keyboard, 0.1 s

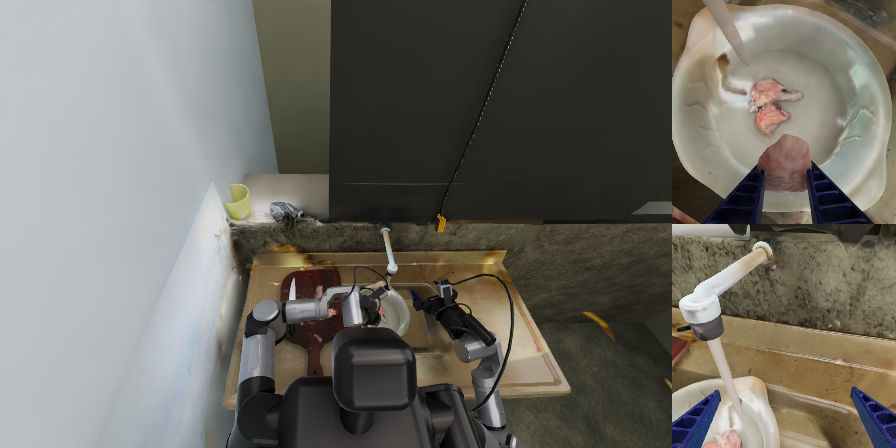R 366 909 526, -29 29 91, 95 -1 31, 103. L 179 1040 472, 41 85 32, 61 -1 -79, 33. Camera 1216, 2 73 68, 100 -3 0

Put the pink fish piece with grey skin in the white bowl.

L> d13 f16 w5 i1 e2 l1 x2
